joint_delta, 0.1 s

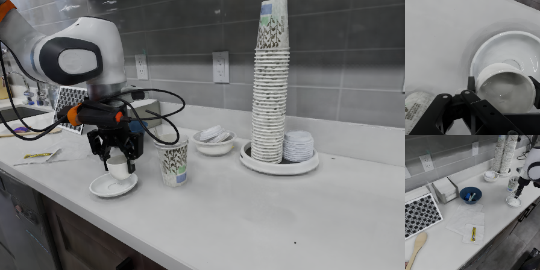R joints 6 3 -11 -140 2 143 -26, 481 -32 63, -1 2 -100, -37 93 2, 63. Camera 138 -575 349, 74 59 -33, 60 -79 -5

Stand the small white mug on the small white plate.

R519499515474482530562460
